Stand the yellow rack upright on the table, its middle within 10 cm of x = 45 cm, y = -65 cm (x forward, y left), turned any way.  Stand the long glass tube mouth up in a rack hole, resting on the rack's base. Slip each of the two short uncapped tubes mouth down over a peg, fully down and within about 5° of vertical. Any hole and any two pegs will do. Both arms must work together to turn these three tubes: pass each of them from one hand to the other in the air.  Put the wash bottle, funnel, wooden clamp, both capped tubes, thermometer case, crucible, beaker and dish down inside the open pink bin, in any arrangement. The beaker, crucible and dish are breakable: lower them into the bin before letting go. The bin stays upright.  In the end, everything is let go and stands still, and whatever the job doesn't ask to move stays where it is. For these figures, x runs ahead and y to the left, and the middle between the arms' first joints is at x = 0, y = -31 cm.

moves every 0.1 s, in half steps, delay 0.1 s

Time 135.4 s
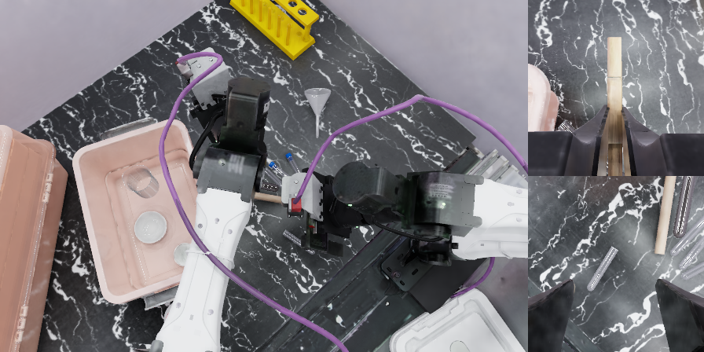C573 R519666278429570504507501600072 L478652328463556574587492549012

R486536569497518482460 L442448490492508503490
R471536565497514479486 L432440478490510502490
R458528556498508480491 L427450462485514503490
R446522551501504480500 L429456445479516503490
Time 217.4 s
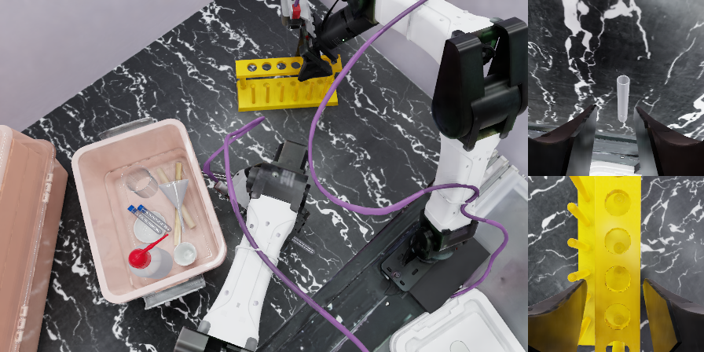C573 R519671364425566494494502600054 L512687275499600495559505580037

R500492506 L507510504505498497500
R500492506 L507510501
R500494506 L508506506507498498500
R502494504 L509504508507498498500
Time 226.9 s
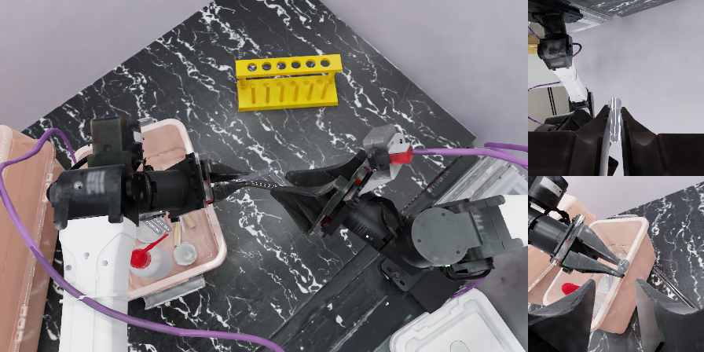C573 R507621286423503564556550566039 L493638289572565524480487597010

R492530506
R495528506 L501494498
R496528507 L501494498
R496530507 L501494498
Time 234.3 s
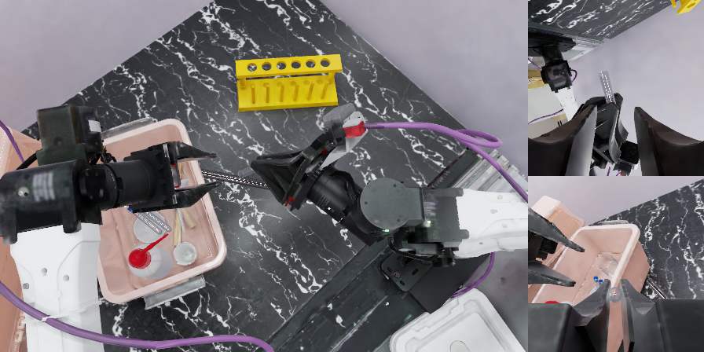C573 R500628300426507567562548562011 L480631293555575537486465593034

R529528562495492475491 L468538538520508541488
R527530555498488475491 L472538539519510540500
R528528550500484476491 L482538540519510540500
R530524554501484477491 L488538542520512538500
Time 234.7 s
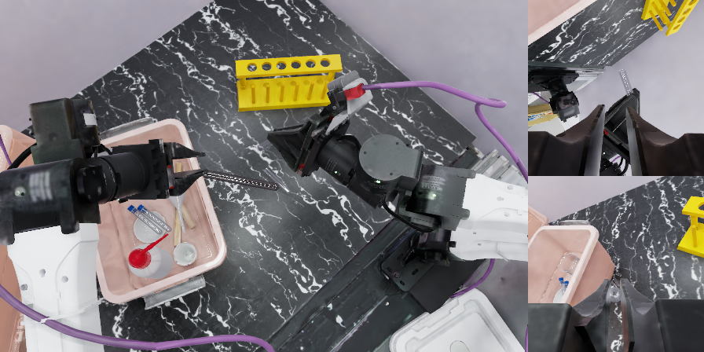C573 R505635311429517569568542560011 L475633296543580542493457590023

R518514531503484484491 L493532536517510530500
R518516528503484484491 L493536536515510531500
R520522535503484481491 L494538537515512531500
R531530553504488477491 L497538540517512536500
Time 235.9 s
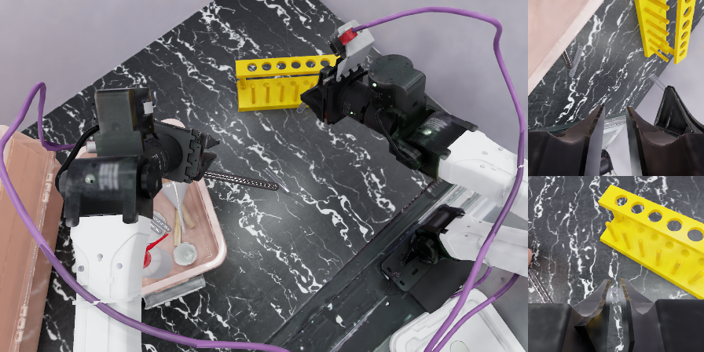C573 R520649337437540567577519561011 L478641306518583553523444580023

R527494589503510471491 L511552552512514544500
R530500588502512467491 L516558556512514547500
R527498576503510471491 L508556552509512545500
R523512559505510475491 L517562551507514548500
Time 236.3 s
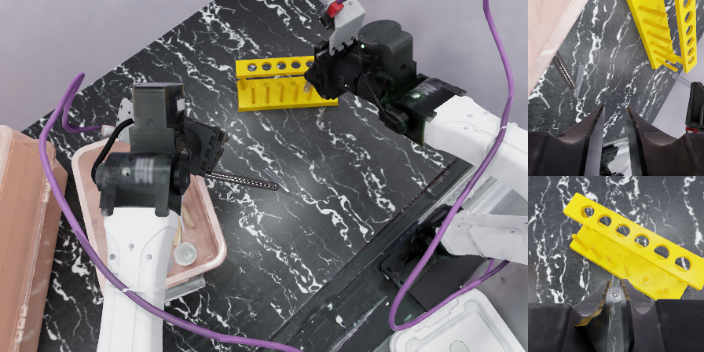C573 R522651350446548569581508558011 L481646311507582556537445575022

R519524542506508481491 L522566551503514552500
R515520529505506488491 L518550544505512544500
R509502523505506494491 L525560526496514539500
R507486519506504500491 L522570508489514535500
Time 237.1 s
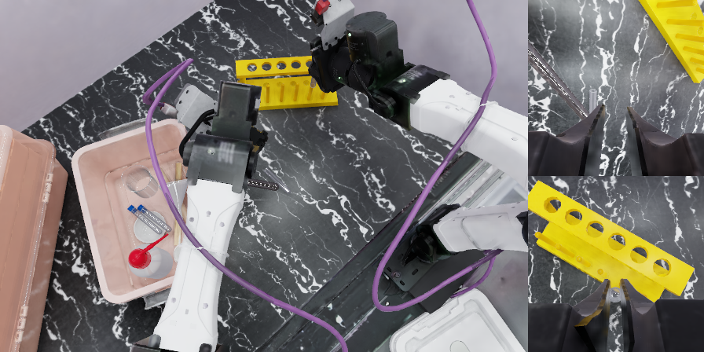C573 R525657355454554570583499556011 L493663317491585553560462571022

R502480513506504502491 L517560483483510520500
R501482511505502504491 L516562485483510520500
R498482509 L512562486484510518500
R496484507 L506550487487508515500
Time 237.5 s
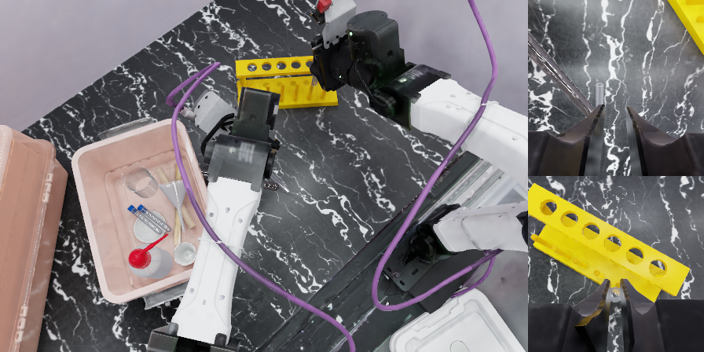C573 R526656356455553571584499554011 L498670314489588547565471571022

R495488503 L502538494491506513500
R496494502 L501534498495506512500
R498498499 L503536500495506512500
L506538500497506510500
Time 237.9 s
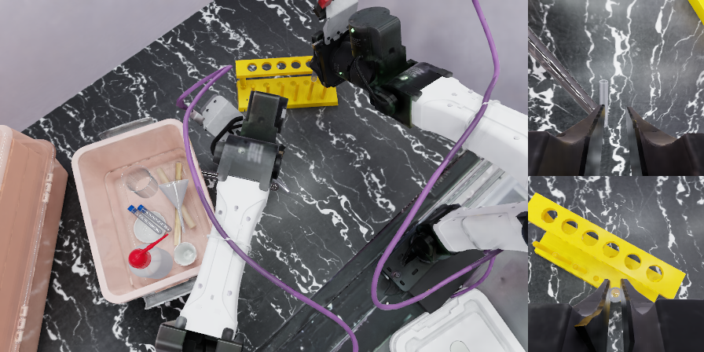C573 R526655357454552572584499554011 L499672313488588545566473570022

L506538502498506512500
L506540502498506512500
L503530505501506511500
L501524508502504510500
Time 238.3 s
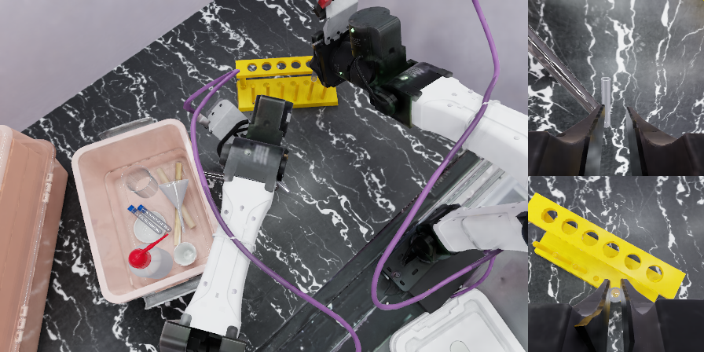C573 R526654357454552572584499554011 L501675312488589544567475570022

L495520509501504508500
L494512510502504510500
L494510510502504510500
L494510510503504508500
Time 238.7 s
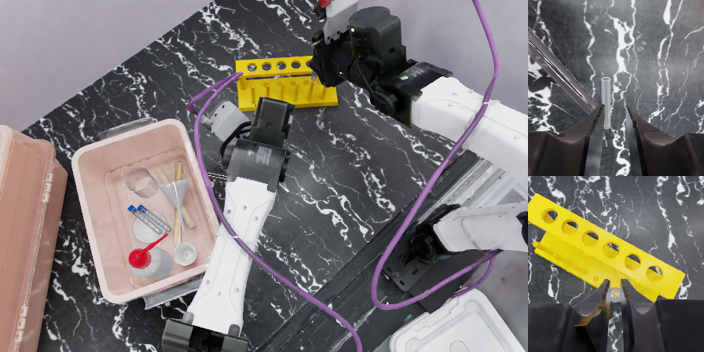C573 R526654357454552572584499554011 L501676312488589543568476569022

L495510509502502507500
L498510509
L500512503
L502508501
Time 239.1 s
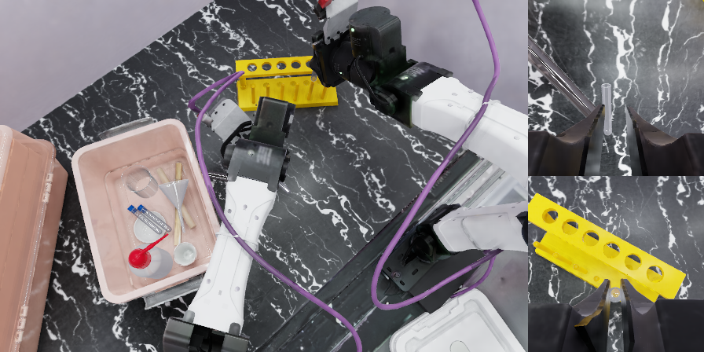C573 R526654357454552572584499554011 L500678313485588545569477568022

hold
L501494498
L500496497
L498498496
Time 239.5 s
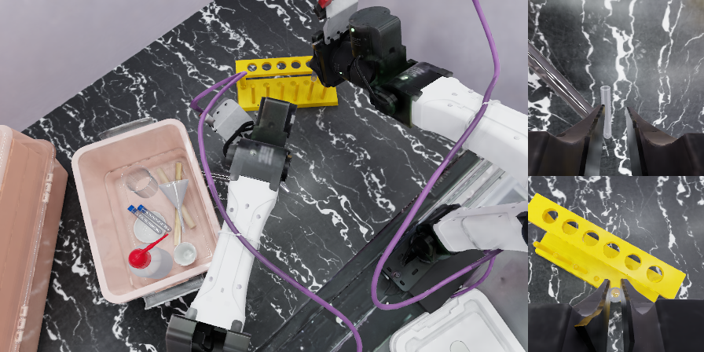C573 R526654357454552572584499554011 L500678314485588545569477568022

L498498496
L498500496
L498500496
L498498496
L498500496
L498498496
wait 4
R500504500503500500491
R499508502504500501491
R499514502509500502491
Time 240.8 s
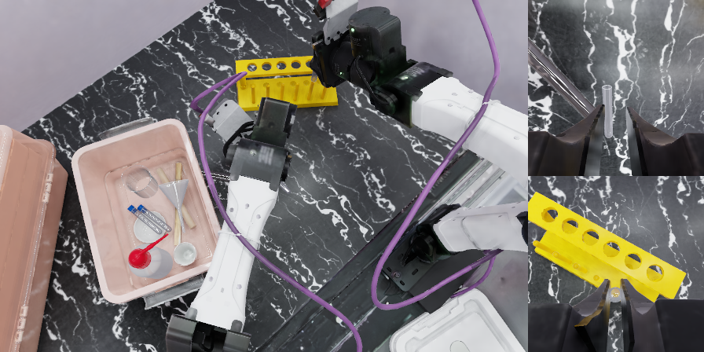C573 R526655357454552572584499554011 L500678313485588544570478568022

R497518503510500503491
R500522500507500501491 L502496501
R503522497 L502496501
R501518498 L502496501
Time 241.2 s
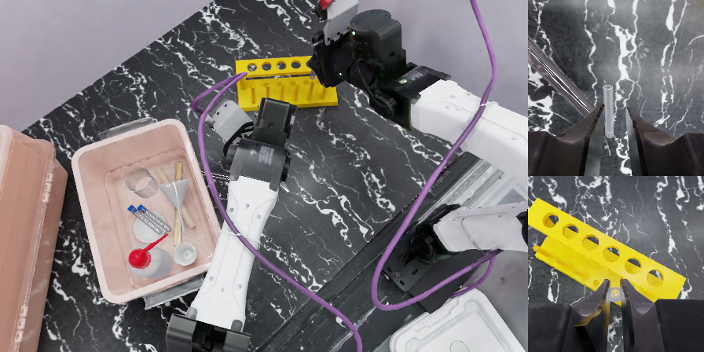C573 R525654358453549574584499554011 L500678313485588544570478568022

R501520496 L502496501
R502522494 L502496501
R502524494 L502496501
R504522495 L502496501
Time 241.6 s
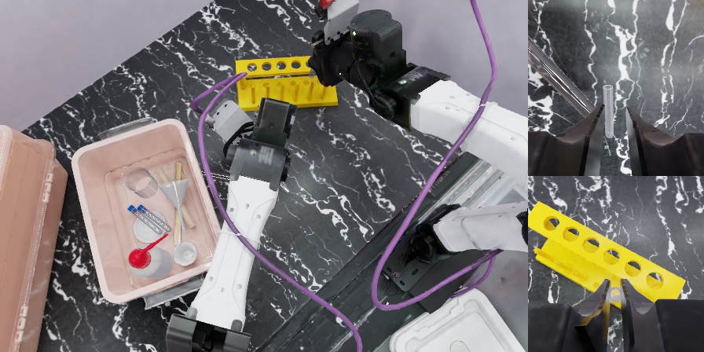C573 R525654358453548574584499554011 L500678313485589544570478568022

R503516497 L502496501
R503508500 L502496501
R500506500 L502496501
R498506499 L500496500
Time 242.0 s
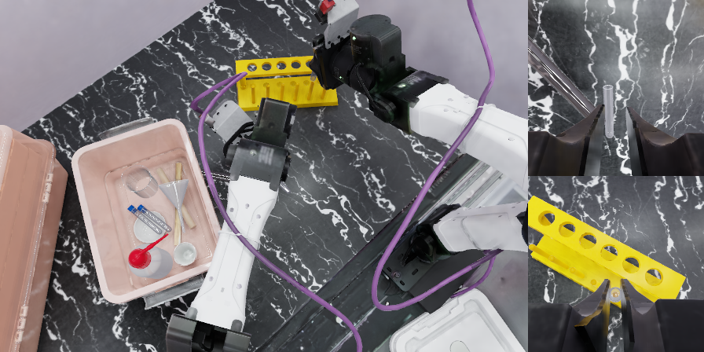C573 R526656358454548575584498554011 L500678313485589544570478568022

R498506499 L502496501
R498506499
R498506499 L502496501
R498506499 L502496501
R498506499
R498504499
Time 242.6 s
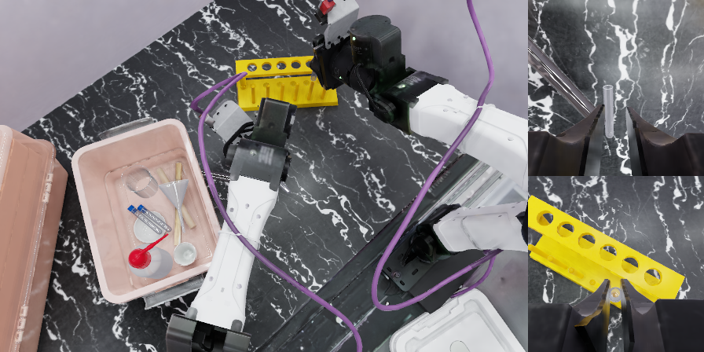C573 R526656358454548575584497554011 L500678313485589544570478568022

hold
hold
L500496500
hold
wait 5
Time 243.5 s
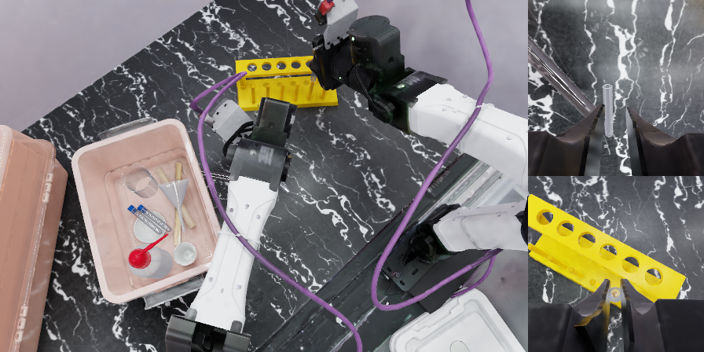C573 R526657358454548575584497554011 L500677313485588544569477568022

L500504500
L500508500
L502506501
R498504499 L502506501
R498510499497500500491 L500504503
R498514499 L500504503
R500516500496500499491 L500504503
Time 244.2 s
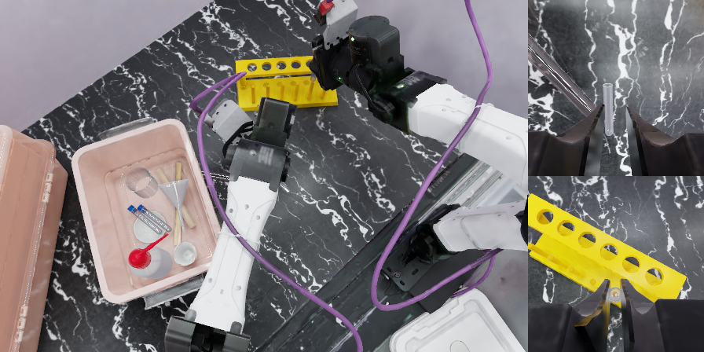C573 R526657358454549574584497554011 L500677313485588544569478568022

R500516500 L500504503
R500514500496500499491 L500504503
R500514500 L500504503
R500516500496500499491 L500504503
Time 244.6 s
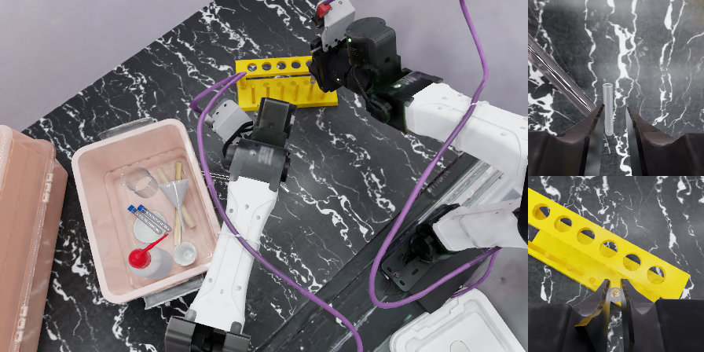C573 R526659358455551573584497554011 L500677313485588544569478568022

R500516500 L500504503
R500516500496500499491
R501516498
R501518498502500501491 L502504501
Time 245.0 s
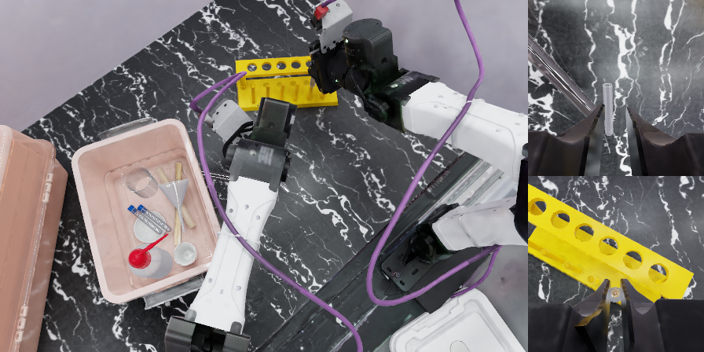C573 R526662358455552572584497554011 L500677313485588544569477568022

R501516498 L502504501
R501518498505500504491 L500506500
R499514502505500504491 L500506500
R499512502507500504491 L498508499
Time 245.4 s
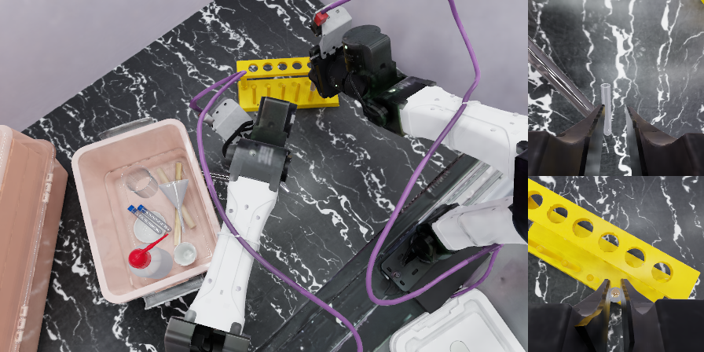C573 R526665357455553572584497554011 L500677313485588545569477568022

R497510503506500502491 L498508499
R496510505506500502491 L498508499
R498508506 L500508497
R498510506 L501508498
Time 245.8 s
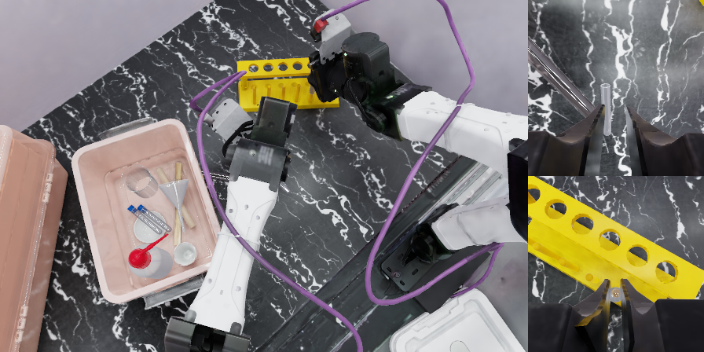C573 R526668357455552573584497554011 L500677313485588545569477568022

R499512504 L500508497
R498510506 L500508497
R499512504 L498504499
R499510507 L500504497
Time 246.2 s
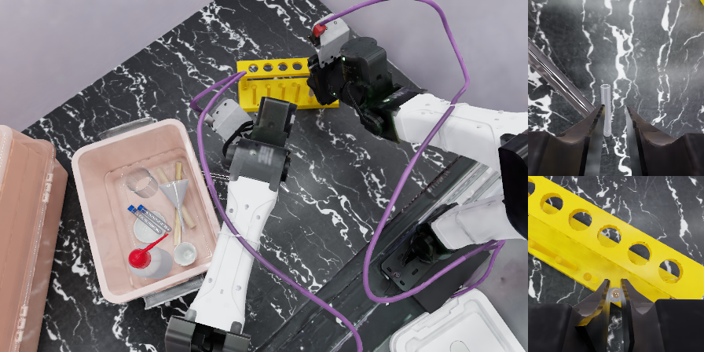C573 R526670357455552573584497554011 L500677313485588545569477568022

R500510506 L498504499
R499504507
R500498506
R499494507
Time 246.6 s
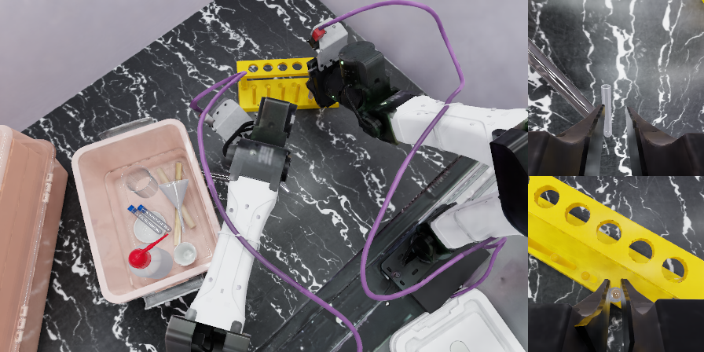C573 R526672357455552573584497554011 L500677313485588545569477568022

R500494506
R500494506
R500494506
R500496503
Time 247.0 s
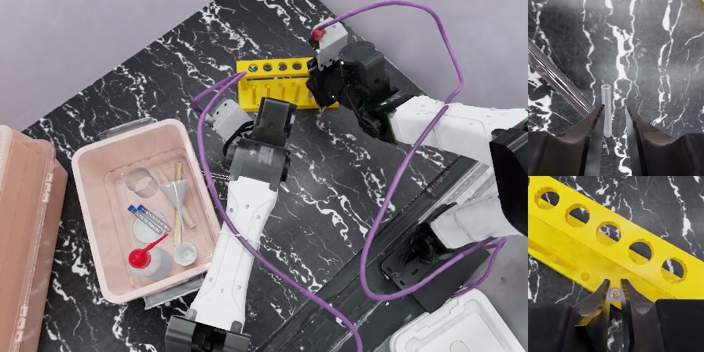C573 R526672357454551573584497554011 L500677313485588545569477568022

R500496503
hold
hold
hold
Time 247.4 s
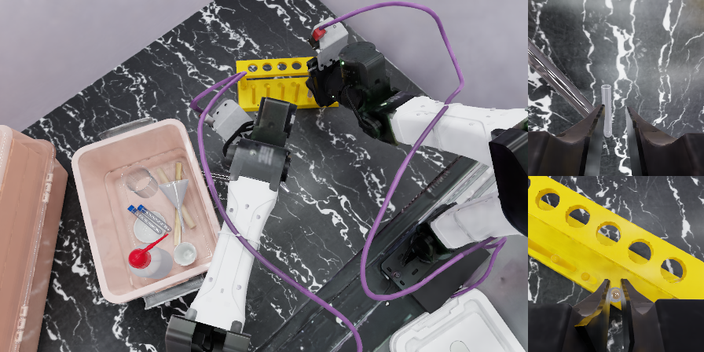C573 R526672357454550573584497554011 L500678313485588545569477568022

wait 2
R502500501500502500514 L504518498
R500500500500500500514 L508534497
R500500500500500500513 L508534497
L509524502
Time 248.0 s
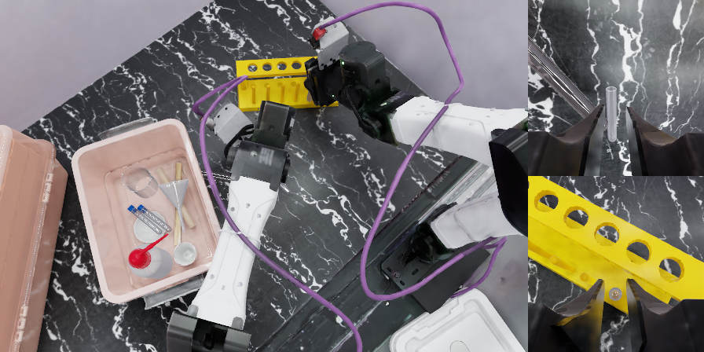C573 R526672358455550574584497554023 L500683312484590542570480569022

L512504513510500498500
L511502515510500498500
L510492513510500498500
L509492511510500498500
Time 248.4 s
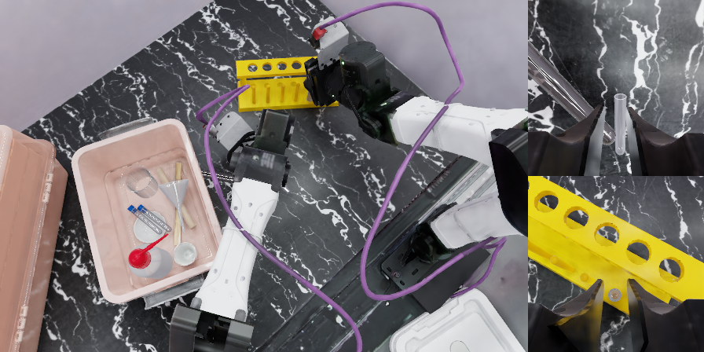C573 R526672358455550574584497554024 L500688311484590541570481569022

L509498508507500498500
L508498506507500498500
L509490511510500498500
L509494511510500498500
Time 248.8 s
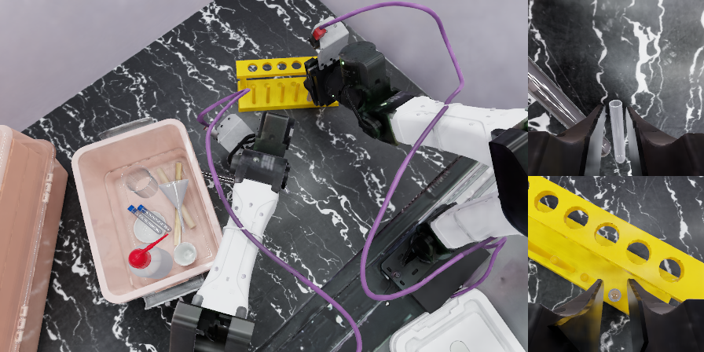C573 R526672358455550574584497554024 L501690312485590542570480569022

L508494506507500498500
L508494506
L507494504
L506496502
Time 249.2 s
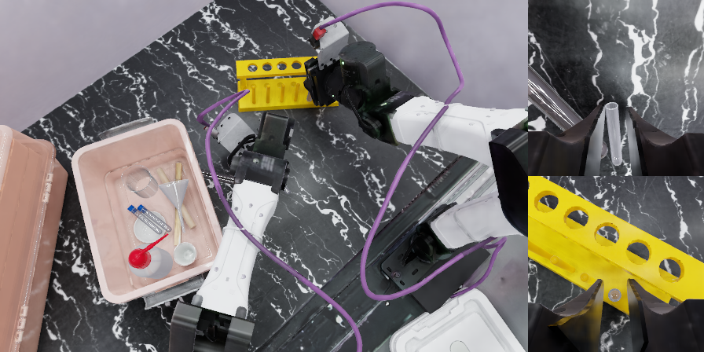C573 R526672358455550574584497554024 L501690313485589543570478568022

L506496502
L506496502
L506496500
L506496500
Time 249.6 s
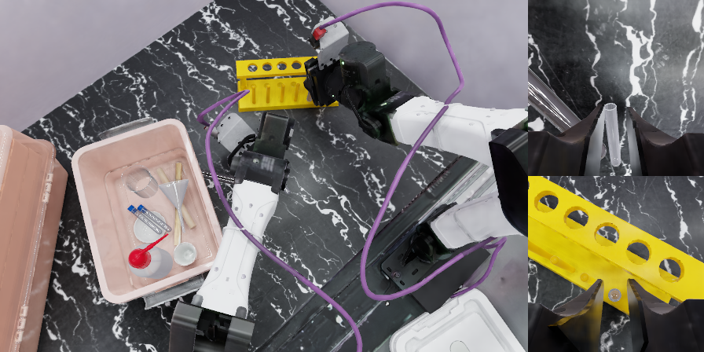C573 R526672358455550574584497554024 L501690313485589544570478568022

L504496498
L504496498
L503496497
L503496497500500500478
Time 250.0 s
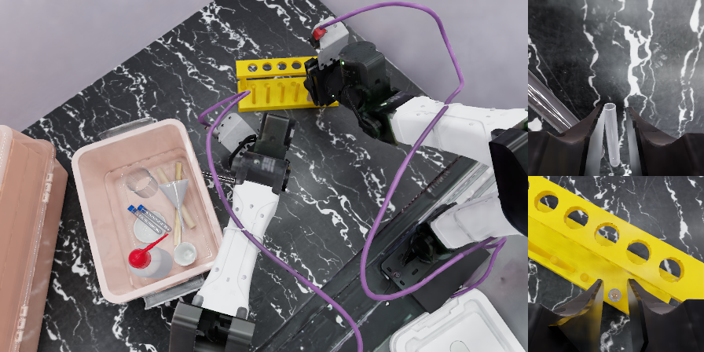C573 R526672358455550574584497554024 L501690313485588545570477568022

L503496497500500500478
L501494498500500500487
L498494499500500500491
L497494500500500500491
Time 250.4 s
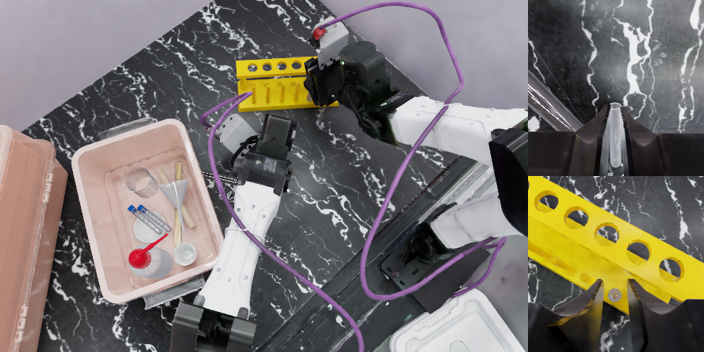C573 R526672358455550574584497554024 L502690313485588545570477568010

L498494499500500500491
L498494499
L498494499
L498494499
L496494499
L497496497
L498496499
L498496499
L499496502
L499496502
L499494502
L499496502
L499496502
L499496502
L499496502
L499496502
L499496502
L502496501
L500496503
L500496503
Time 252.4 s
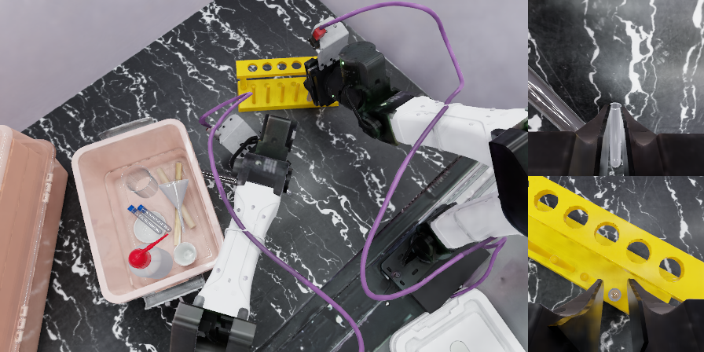C573 R526672358455550574584497554024 L502690312485588544570478568010

L500496503
L502496501
L502496501
L500496503
L500496503
L500496503
R506486490 L500478503
R513472482 L500460503
R514448456503502503500 L498426509503498490491
R513420435506502505500 L492404512506496481491
R499422421511504509500 L489408504503494471491
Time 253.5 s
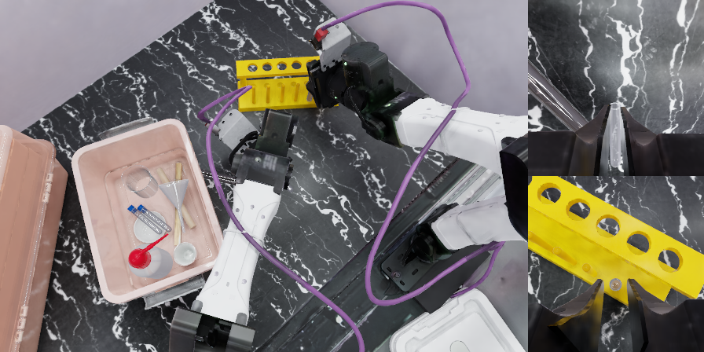C573 R527669354454550573584496555024 L503684313487588546570475567010

R489438417512508513500 L480420496502492467491
R488466419510512513500 L474434494499488465491
R500492445503514508500 L483462496499490473491
R503480453507514511515 L491474479494490474491
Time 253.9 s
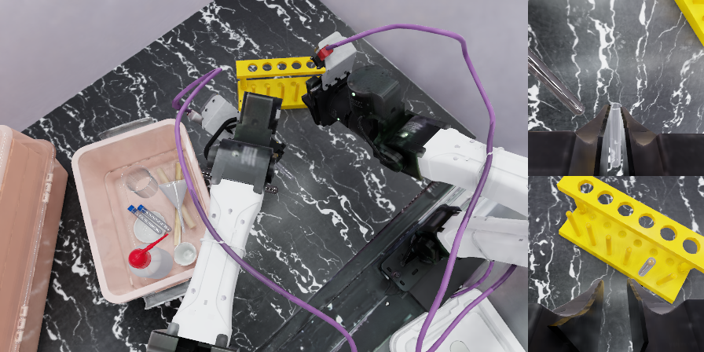C573 R522659340449542575582497558024 L501669314498587549563463568010

R502468452510514513515 L499478465491490471491
R496460434514510517511 L499470455486488467491
R496466449510508516500 L493476468491490474491
R502466454510512516500 L485476474490488475491
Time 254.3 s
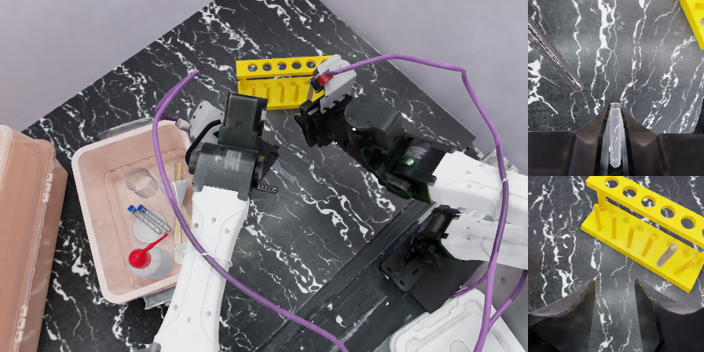C573 R519655330446536576581498559038 L501662309507588547556458571010

R503470453508512515500 L479490469484486473491
R499468433510510516500 L476494461478484471491
R502474452507508514500 L479502466480486477491
R508472457507512516500 L475496471481486476491
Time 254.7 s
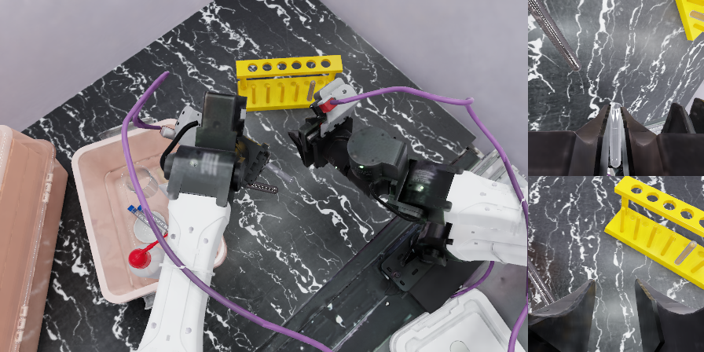C573 R516650319441528576579500561038 L498657305515589544547455576010

R511476457507514516500 L475492476480486475491
R505472436508510518500 L470490474478484471491
R506474453507508516500 L473494482483486477491
R514472459507512519500 L476492485482486474491
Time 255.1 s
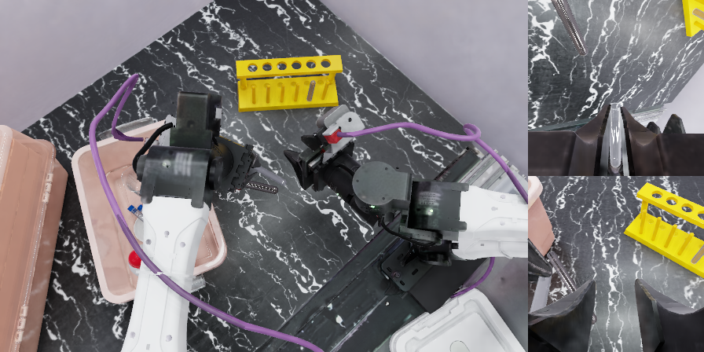C573 R513647308437521575577502564038 L494653302522590539537456582010

R515474458509512521500 L482488482482488472491
R509470437510508525500 L483480480483486467491
R509470455509508523500 L483492486485488474491
R514464462508512525500 L488494480484488473491
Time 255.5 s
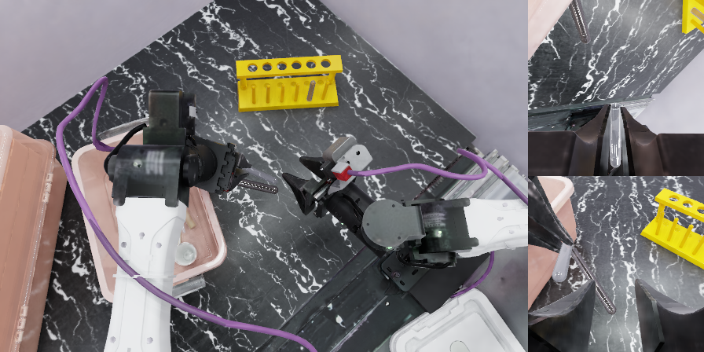C573 R512644297433514573574503567038 L491650300529589535527457586010

R515460460506514526500 L498488475483490470491
R512456439508508528500 L500482469482490466491
R511468457506508521500 L498490475482490472491
R508468472503512518500 L502498473482490472491
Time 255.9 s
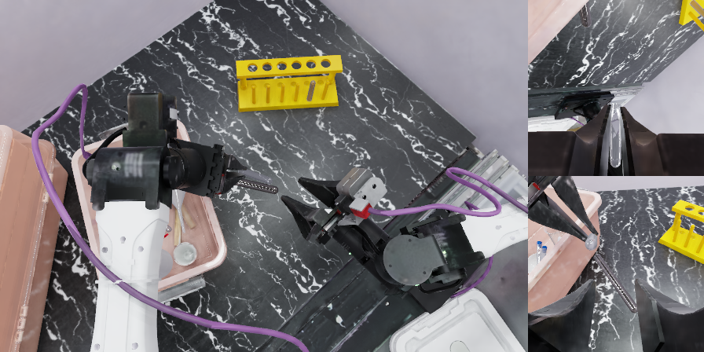C573 R512639286429504571571509570038 L490647297537587533519459589010

R504466480500512516500 L509504471481492473491
R498464475500508516500 L513506469482492472491
R495462469498504514500 L511500478485492474491
R495460478497504516500 L506500484488492477491
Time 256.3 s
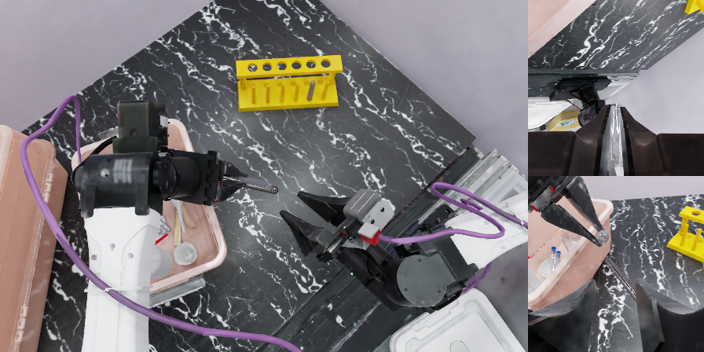C573 R511637280430498571571511570038 L491646292545585528512463592010

R492462491497504513500 L505500491491492479491
R487464502495504512500 L506506490492494482491
R484466507497504510500 L506506492492494482491
R481468507495504509500 L507506495493494484491
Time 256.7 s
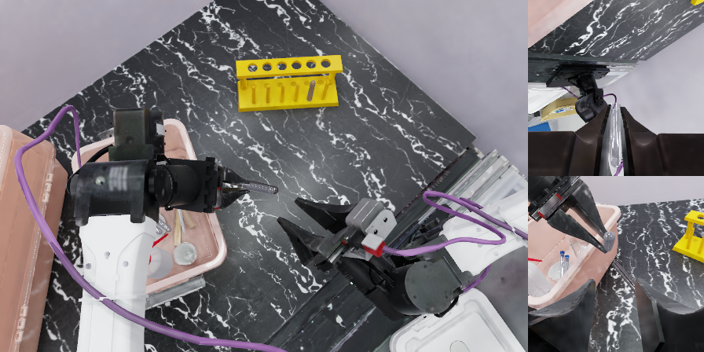C573 R510634278430496571570513570038 L492644289550583526508466594010

R479474509496502507500 L507504498495494485491
R478474507496500507500 L507506498495494485491
R479476506498500506500 L506506500496494486491
R483480501498500506500 L503508503496496489491
